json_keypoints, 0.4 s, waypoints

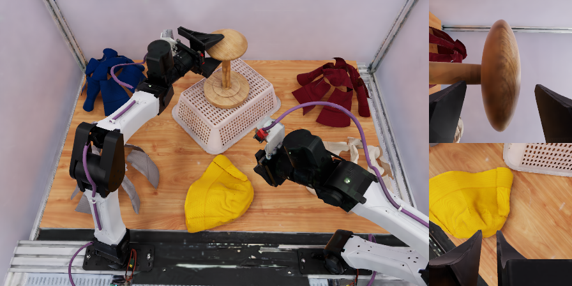R 191 -82 224, 54 62 -57, 75 -66 -1, 18. L 516 28 316, 75 -66 0, 0 0 100, 80. Camera -170 13 951, 51 3 -86, 2 -100 -2
{"right": {"points": [125.4, -156.2, 291.6, 176.6, -69.4, 223.9, 204.8, -94.3, 223.7]}, "left": {"points": [426.0, 107.5, 315.6, 516.1, 28.4, 365.7, 515.9, 28.0, 265.8]}}

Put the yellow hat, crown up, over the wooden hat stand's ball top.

{"right": {"points": [89.2, -112.0, 272.0, 147.3, -32.5, 201.1, 172.1, -58.8, 201.2]}, "left": {"points": [410.2, 122.8, 316.0, 500.0, 43.5, 366.5, 500.0, 43.0, 266.2]}}
